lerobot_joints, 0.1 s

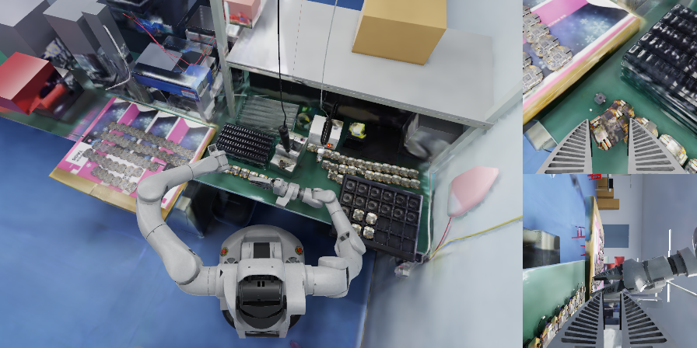R joints -49 -35 -32 -70 -71 57 -27, 523 46 118, 30 95 0, -1 0 100, 24. L joints -28 44 120 -98 -151 2 62, 635 248 64, 41 21 -89, 40 -91 -3, 56. Camera -105 -6 1406, 46 0 -89, 0 -100 -1
{"right_j1.pos": -49.3, "right_j2.pos": -35.0, "right_j3.pos": -31.9, "right_j4.pos": -70.3, "right_j5.pos": -71.3, "right_j6.pos": 56.5, "right_j7.pos": -26.5, "right_grip.pos": 20, "left_j1.pos": -28.3, "left_j2.pos": 44.0, "left_j3.pos": 120.3, "left_j4.pos": -97.5, "left_j5.pos": -151.0, "left_j6.pos": 1.9, "left_j7.pos": 62.5, "left_grip.pos": 46}

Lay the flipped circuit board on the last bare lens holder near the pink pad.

{"right_j1.pos": -49.3, "right_j2.pos": -35.0, "right_j3.pos": -31.9, "right_j4.pos": -70.3, "right_j5.pos": -71.3, "right_j6.pos": 56.5, "right_j7.pos": -26.5, "right_grip.pos": 21, "left_j1.pos": -29.2, "left_j2.pos": 39.3, "left_j3.pos": 124.7, "left_j4.pos": -97.7, "left_j5.pos": -155.3, "left_j6.pos": -13.1, "left_j7.pos": 63.5, "left_grip.pos": 41}
